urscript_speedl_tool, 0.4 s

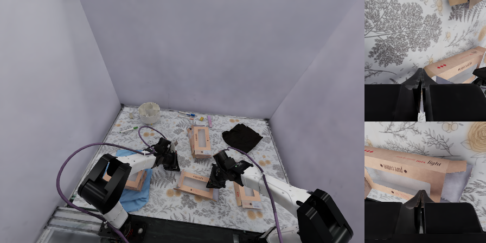R 157 757 244, -32 93 20, 90 36 -23, 0. L 5 781 335, 59 78 22, 81 -56 -19, 0. Camera 805, 2 75 66, 100 -3 0

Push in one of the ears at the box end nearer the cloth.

speedl(in_tool([0.000, -0.001, 0.000, 0.01, -0.01, 0.00]), a=5) # right
rq_move(255) # right
speedl(in_tool([-0.045, 0.016, -0.003, 0.01, 0.01, -0.01]), a=5) # left
rq_move(255) # left
